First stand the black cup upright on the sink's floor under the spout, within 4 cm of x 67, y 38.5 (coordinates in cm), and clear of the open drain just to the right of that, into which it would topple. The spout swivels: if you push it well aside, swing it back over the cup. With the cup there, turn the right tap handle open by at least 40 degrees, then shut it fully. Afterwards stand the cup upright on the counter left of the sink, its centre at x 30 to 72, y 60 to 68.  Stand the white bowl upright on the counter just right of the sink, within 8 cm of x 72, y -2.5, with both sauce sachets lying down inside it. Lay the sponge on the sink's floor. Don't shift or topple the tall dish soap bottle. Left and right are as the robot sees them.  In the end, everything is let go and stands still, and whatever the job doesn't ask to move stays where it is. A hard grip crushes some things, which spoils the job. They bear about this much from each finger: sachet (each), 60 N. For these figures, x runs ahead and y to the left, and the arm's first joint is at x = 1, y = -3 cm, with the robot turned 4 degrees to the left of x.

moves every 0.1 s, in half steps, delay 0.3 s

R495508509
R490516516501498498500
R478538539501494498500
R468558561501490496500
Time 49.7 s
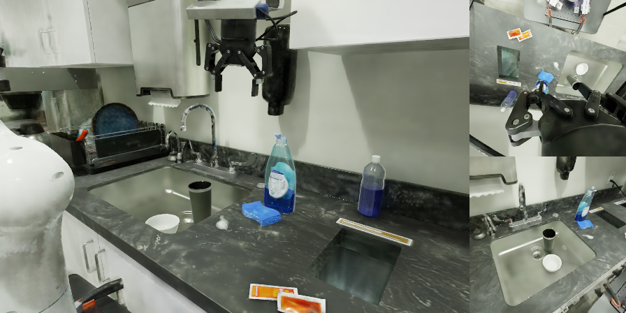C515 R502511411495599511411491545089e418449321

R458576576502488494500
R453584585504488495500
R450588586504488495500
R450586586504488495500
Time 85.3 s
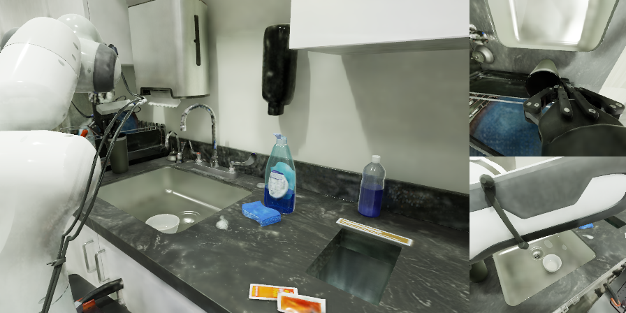C515 R368565533491598515439507421006e411491408

R501498496
hold
hold
hold
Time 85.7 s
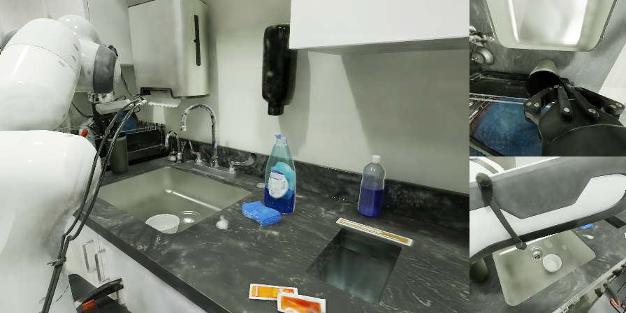C515 R368565532492599514438506422006e410491408

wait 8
R501500496500500500526
R501500496500500500526
R501500496500500500525
R501502496500500500516
R502494494500500500507
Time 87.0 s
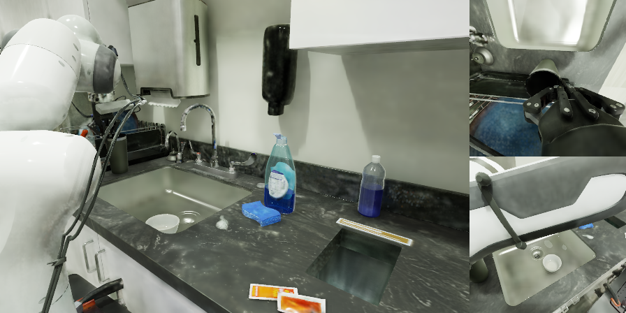C515 R368564532492599514438506422011e410491408

R503482491
R510454484
R516430478
R538436458497514501500
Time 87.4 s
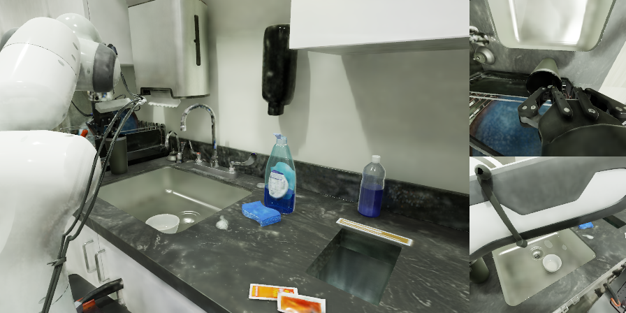C515 R368563532492599515438507422032e410490408

R557450440497526503500
R589476411494542504500
R610496386495554507500
R628506367497564508500
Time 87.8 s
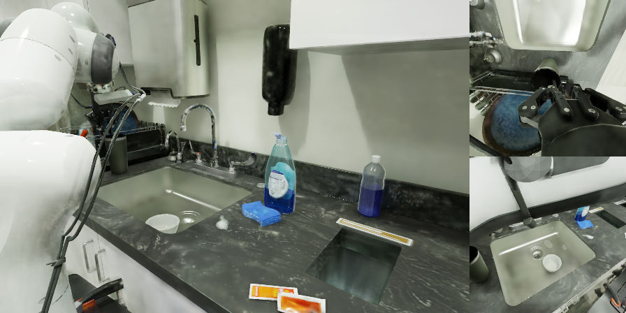C515 R371554531493598516436508424032e412485404

R638512352497568508500
R639520337497570509500
R636526332497570509500
R630524336499572508500
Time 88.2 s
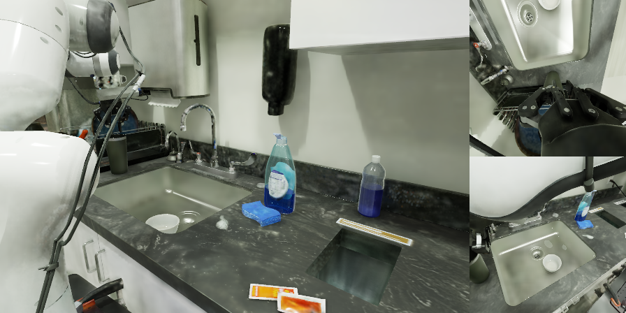C515 R386551520496599517418507443032e418470393

R626518341501574509500
R618516347503572510540
R614518352505570510540
R611520355506568508537
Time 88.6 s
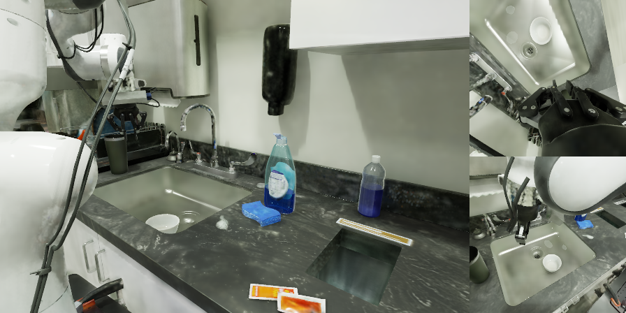C515 R408555498501599514403504475032e422457375

R610524359506566508528
R605526361506566508520
R601528364508566507511
R600530368508566507500
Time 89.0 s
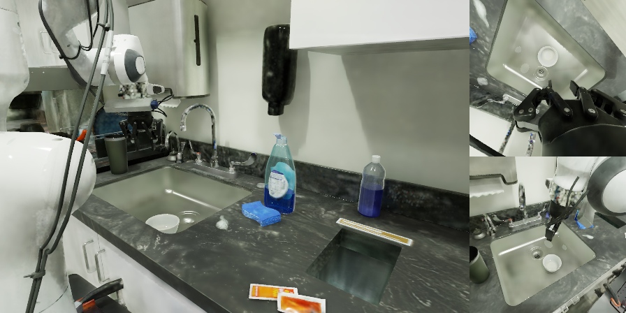C515 R428559476504599512401503511056e423450358

R599532370508566507500
R603530371507566505500
R606528374507566505500
R609526378508562503500
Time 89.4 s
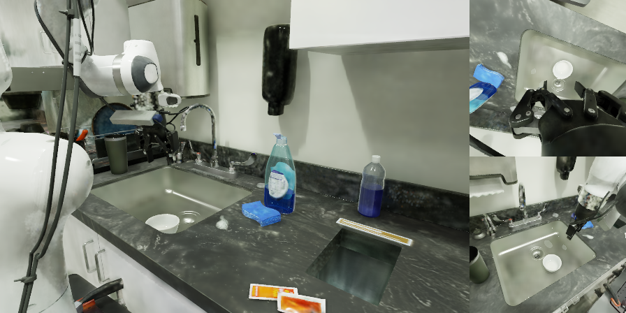C515 R445566454506599510410501543072e423447343

R613524379508560501500
R617522380506554500500
R621520380506550500500
R623518382504548499500
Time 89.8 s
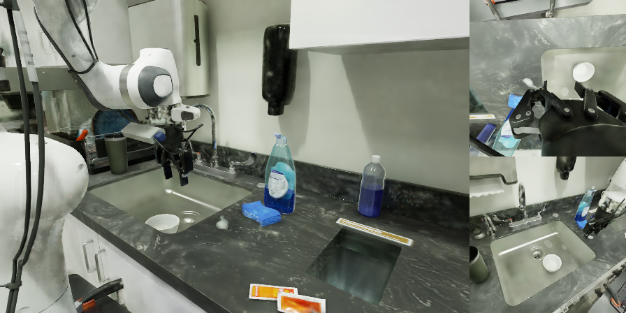C515 R462572433506600507429499571072e421447333

R626518384505546498500
R630518385503546497500
R633518384503544497500
R637518383503544499500
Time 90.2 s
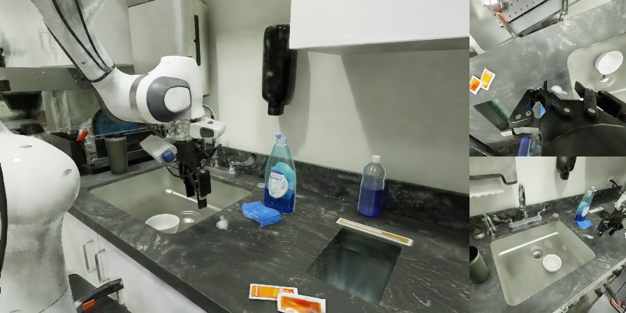C515 R478578412505600506451498587072e420448327

R641520383501544498500
R647524380500544500500
R653526380498542499500
R662526377496542499500
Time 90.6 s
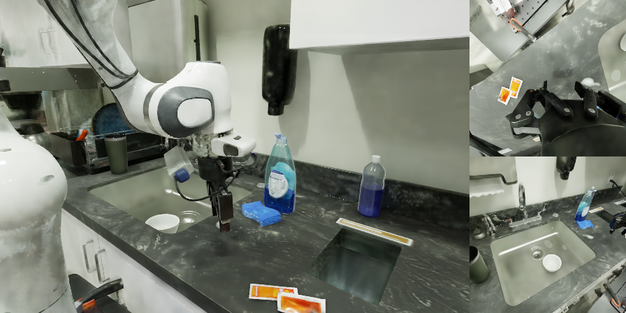C515 R495582392506600505474496596072e420448326

R668528375494542500500
R660528383494540500500
R653528393496536501500
R627522422496526499500
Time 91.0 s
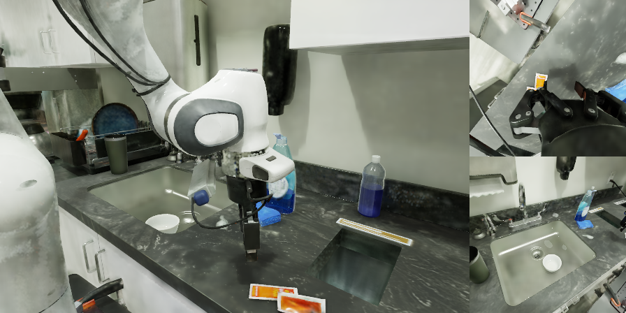C515 R511586373505600505498495600072e426448330

R607516445496518499500
R580510471496508499500
R562502486
R551498495
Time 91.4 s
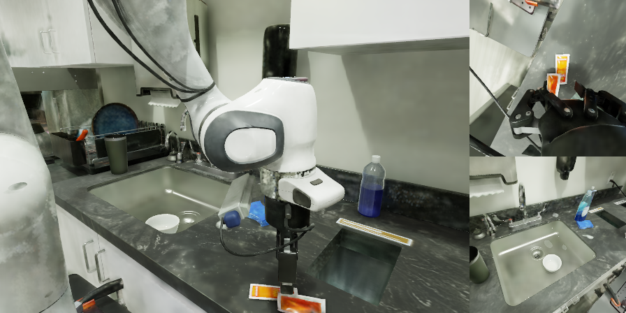C515 R525589357504600503518497598072e436448335

R544496496
R540494500
R539494499
R535494498
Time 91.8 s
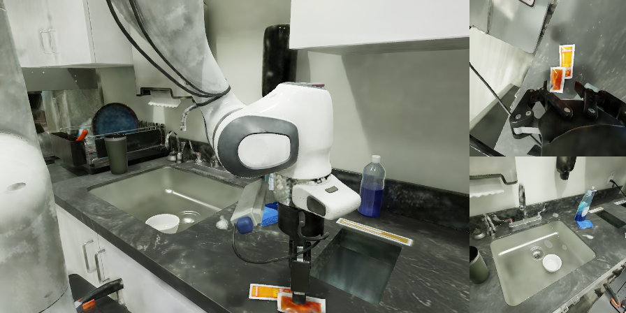C515 R529591354504600501521498598072e441449338

R524498498
R511500498
R503502499
hold
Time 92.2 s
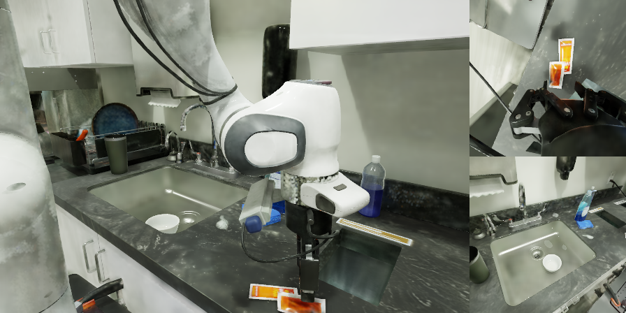C515 R533590354505600501520498598072e442449340

R495498502
R495498502
R495496502
R495496502
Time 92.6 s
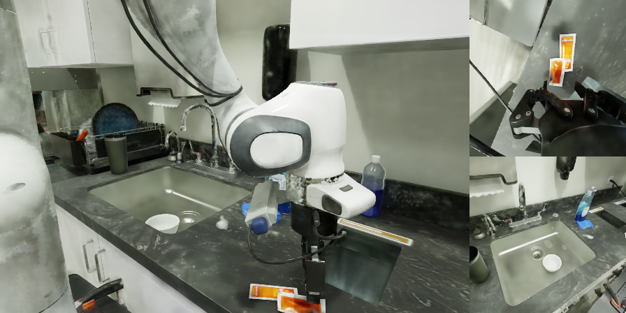C515 R535591354505600501520498598072e444450341

R495496502
R495496502
R495496502
R497496503
R497496501
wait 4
R496502499
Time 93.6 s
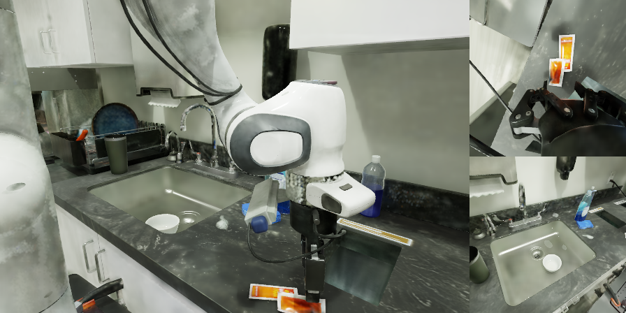C515 R535590354505600501520498598072e443450340

R496502501
R498514499
R501524498499502502500
R504538495499502504500
R508552494498502506500
R511554493496500505500
R517550493
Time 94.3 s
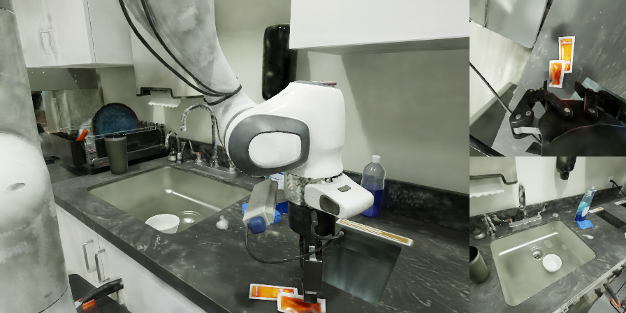C515 R534591354504600502521498598072e444450341

R524542494495498502500
R527536495
R527526495
R527520495
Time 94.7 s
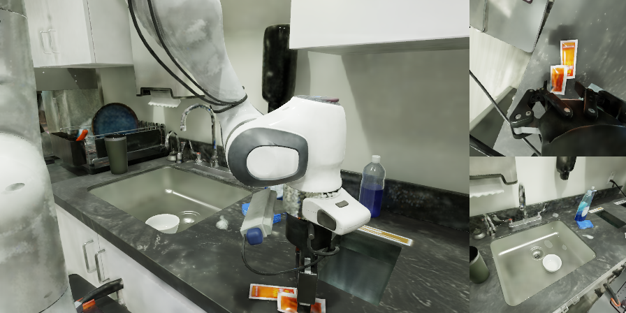C515 R531596354500600502522498598072e447451343

R525514496
R525510496
R525510496
R525510496
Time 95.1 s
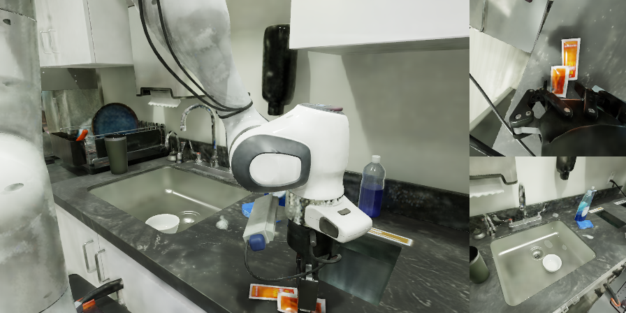C515 R532599354498600501522499598072e450452346

R520510497
R514508496
R507506498
hold
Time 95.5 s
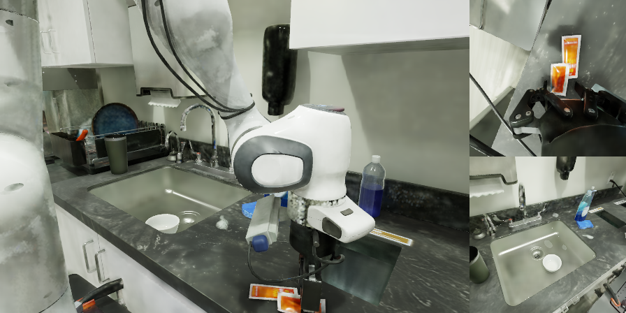C515 R533599354499600501522499598072e451453346

hold
R499496502
R497496501
R497496501
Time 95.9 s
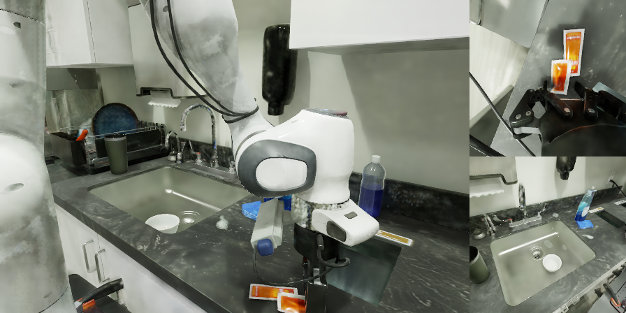C515 R535601353500600500521500598072e453454348

R497496501
R497496501
R497496501
R497496501
R497496501
R497496501
R497498501
R496498501
R496500501
R494500500
R494500500
R494502500500500500460
R494502500500500500460
R496502501500500500460
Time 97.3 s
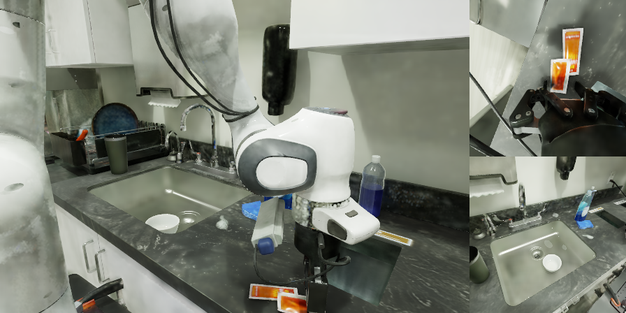C515 R535600354500600500521500598072e453453348

R498500499500500500460
R498502499500500500460
R497506497499500502460
R496508499499500502468
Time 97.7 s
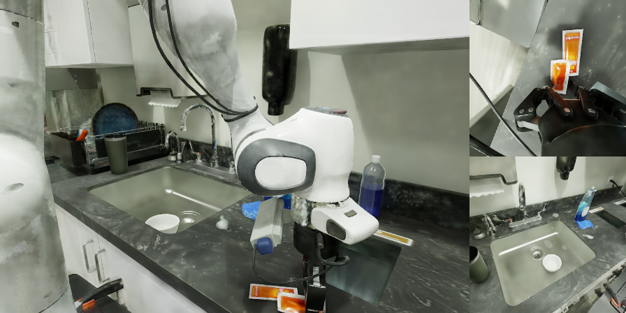C515 R535600354500600500521500598046e452453347

R496508499499500502471
R496494499499500502471
R496480499499500502471
R496464499
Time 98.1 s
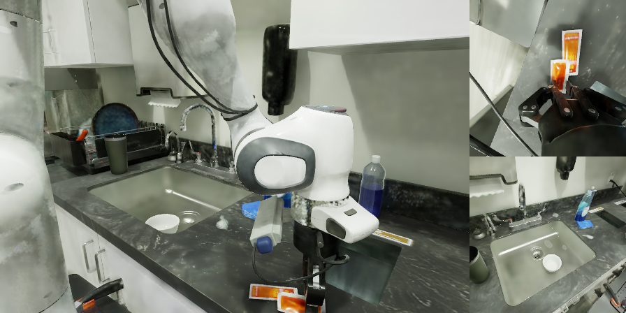C515 R535600354501600501521499598029e452453347

R499450497
R503454497
R503464497
R503476497
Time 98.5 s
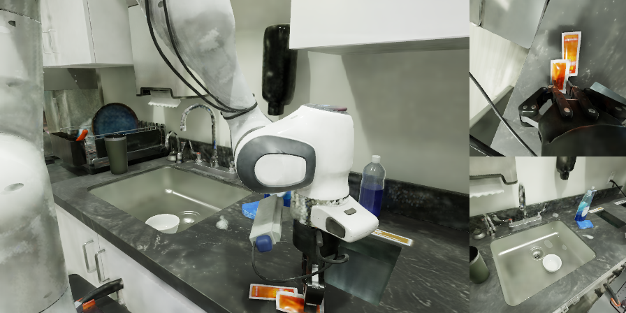C515 R534599354500600501521499598029e451453346

R501486496
R501490496
R501490496
R503490497
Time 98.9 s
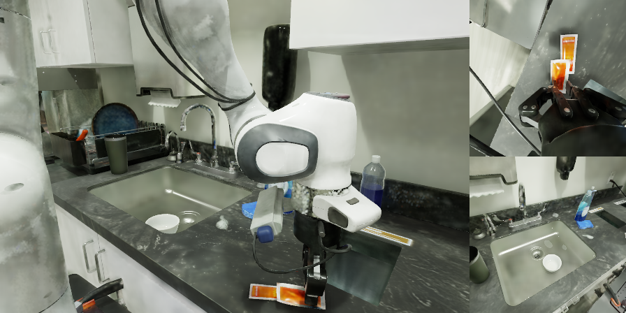C515 R535595354500600502520498598029e448451344

R503490499
R503492499
R502496501
hold
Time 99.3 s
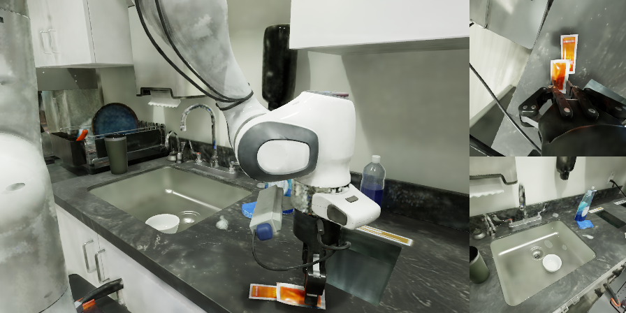C515 R534594354500600500521500598029e448451344

hold
hold
hold
hold
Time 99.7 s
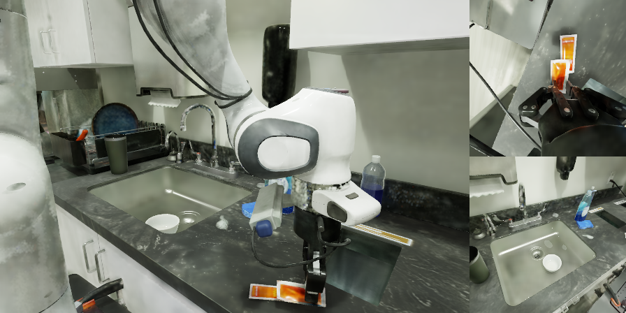C515 R534593354500600500521500598029e447451343

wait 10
R495500509
R486496521500496500490
R465490551500492500490
R441482577500488500490
R412474609503484499490
R391464629504480499490
R377460637505478498490
R373458637505478498490
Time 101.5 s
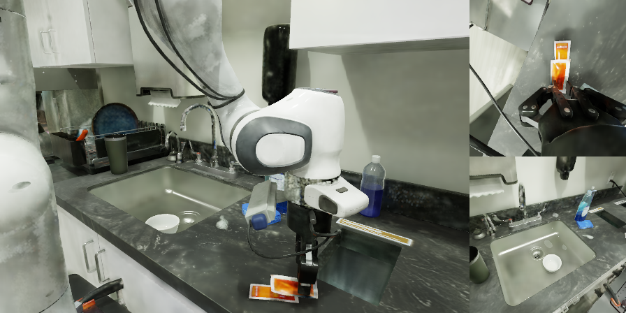C515 R531593360499600499517502599029e445451344

R371462635505476498490
R373466631504476499490
R373472629504476499490
R377476626503478499490
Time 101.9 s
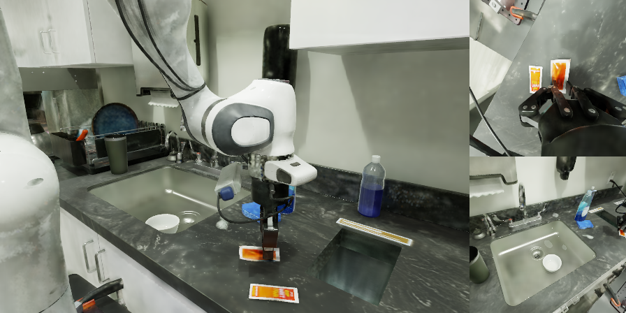C515 R516590382499600499505501600029e437449342

R377482626503478499490
R376488628504478499490
R378500629504478501490
R383510632504478501490
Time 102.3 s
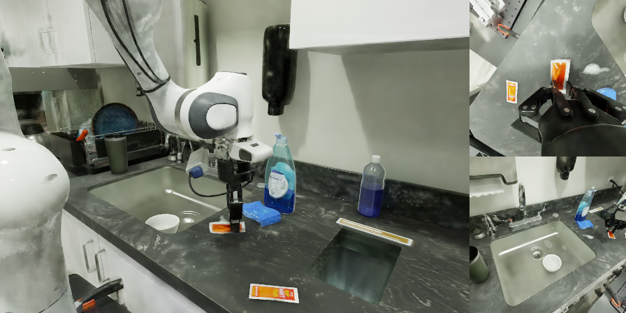C515 R498586403500600499492501600029e431448341

R392526638503480503490
R398544644503480503490
R403562648503482503490
R405574649503484503490
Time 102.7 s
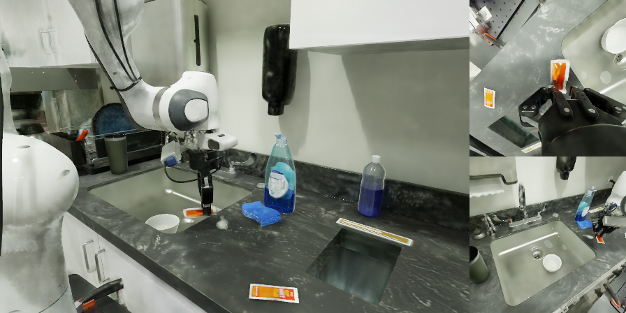C515 R479586422501600499478501598029e429448345

R407584649501486503490
R410588651501486503490
R415594650501486503490
R419598651501484503490
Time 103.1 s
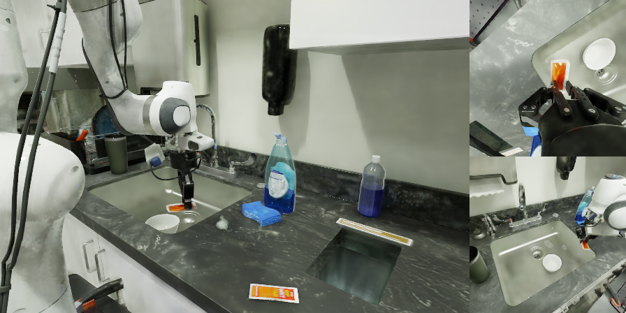C515 R463592441501600500467501594029e431451358

R426604642502486501490
R431606635502486501490
R449602607502490501490
R464596583502492501490
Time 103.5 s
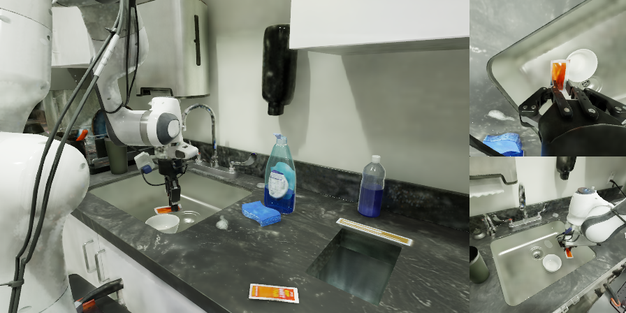C515 R449604460500600499459501591029e433459377

R485582554
R497570533
R502556518
R503546510
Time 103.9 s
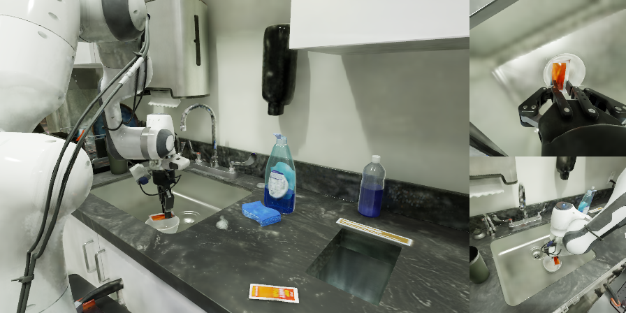C515 R440618473499600498454501589029e434470392

R502536507
R501532504
R502522507
R501512509
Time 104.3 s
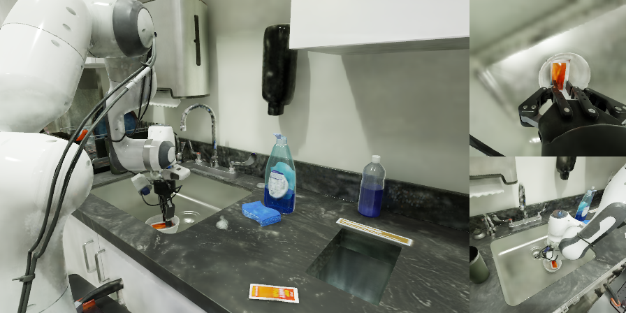C515 R440627474499600498453501588029e435476398

R503506510
R501502509
R501502509
R501502509
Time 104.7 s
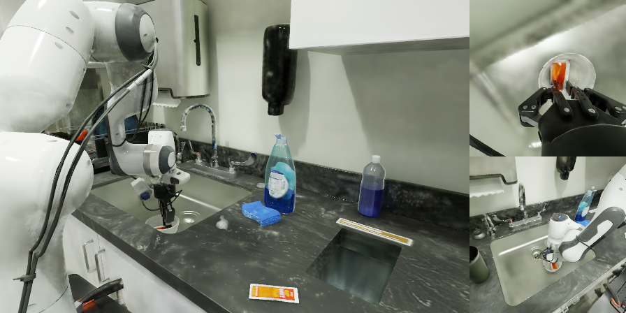C515 R439630474499600498453501588029e435478399

R502502507
R501502504
hold
hold
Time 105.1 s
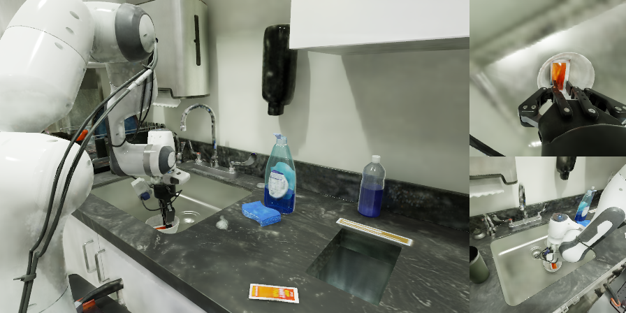C515 R440630475499600499453501588029e435478400

hold
hold
R500500500500500500518
R500500500500500500518
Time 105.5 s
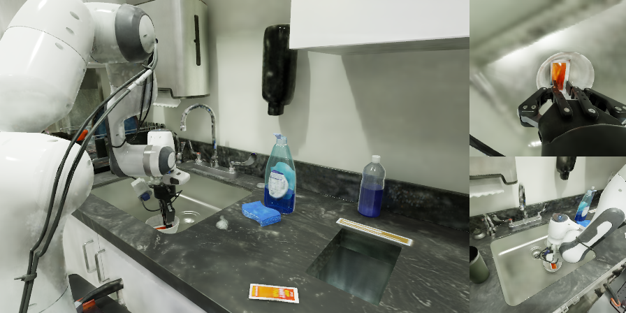C515 R440630475500600500453500589029e434478400

R500498500500500500518
R500498500500500500511
R500486500
R500472500
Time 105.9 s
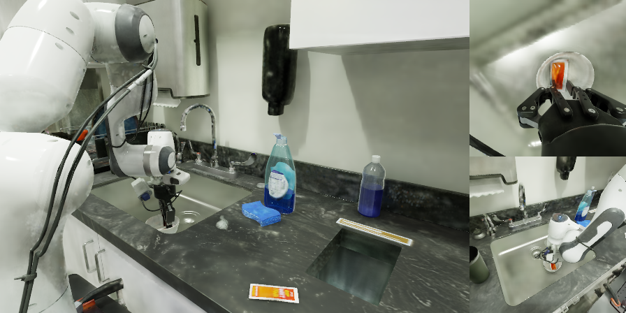C515 R440630475500600500453500589039e434478400

R504440495
R505408487
R520392456498504499500
R532386427497508501500
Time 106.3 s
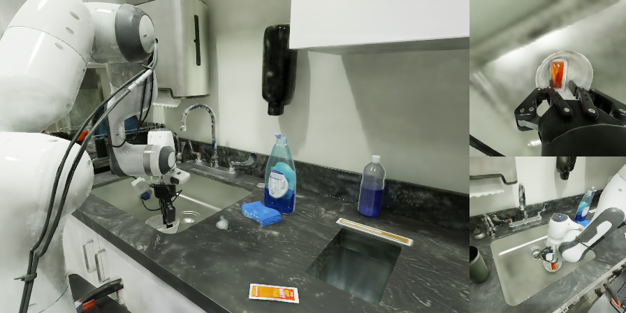C515 R440629476500600501453499589047e434477399

R552386383497512501500
R567388352497514503500
R575390331497516503500
R576390321496516505500
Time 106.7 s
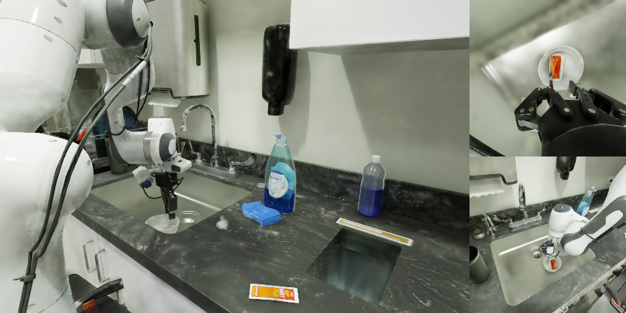C515 R443618476502600502455499589047e434470392

R573396318499516504500
R571402319499514504500
R571416317501516504525
R571428317501518504525
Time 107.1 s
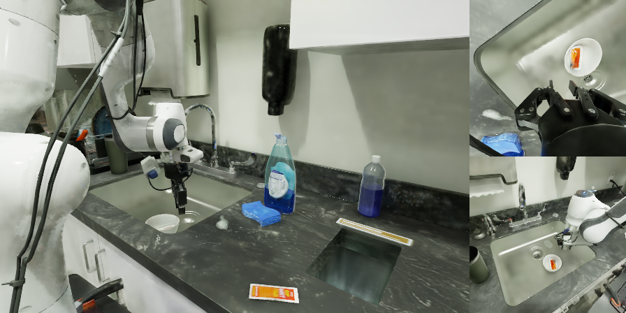C515 R457604458503600501464500593047e435459376

R575448319501522504522
R574466321501526503513
R577484324501526503505
R581496327502524501500
